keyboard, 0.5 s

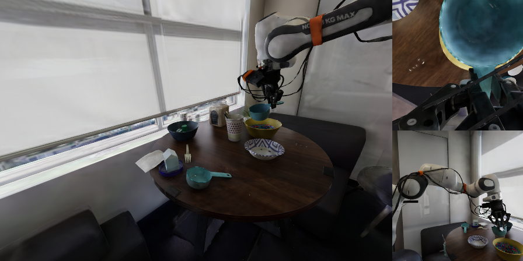R 343 183 693, 26 95 17, -13 -15 98, 21. Camera 354, -3 38 92, 100 7 0

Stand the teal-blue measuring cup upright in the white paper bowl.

> a25 f33 s98 k6 j10 x21
